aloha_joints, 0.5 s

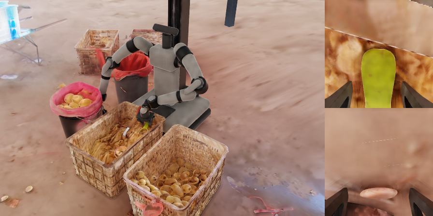R joints -35 47 -95 -48 -117 6 15, 332 -389 13, 26 16 -95, -54 84 -1, 67. L joints -50 49 -76 -116 -31 -15 -73, 321 54 227, -22 -6 -97, -27 96 0, 53. Torso joints 13. Base. Camera 1458 1005 1364, -67 -49 -56, -59 81 0
[-0.867, 0.853, -1.331, -2.016, -0.537, -0.268, -1.270, 0.58, -0.616, 0.821, -1.665, -0.838, -2.040, 0.104, 0.254, 0.74, 0.013, 0.000, 0.000, 0.000]

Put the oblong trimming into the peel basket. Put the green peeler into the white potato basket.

[-0.867, 0.853, -1.331, -2.016, -0.537, -0.268, -1.270, 0.60, -0.615, 0.814, -1.671, -0.818, -2.066, 0.114, 0.267, 0.75, 0.013, 0.000, 0.000, 0.000]
